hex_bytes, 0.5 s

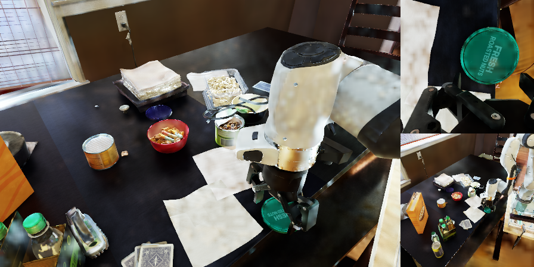R 133 472 330, 0 100 0, 56 0 -83, 88. Camera 493, -3 61 79, 100 4 0

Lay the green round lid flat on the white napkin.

8177F88CD8078047FC000
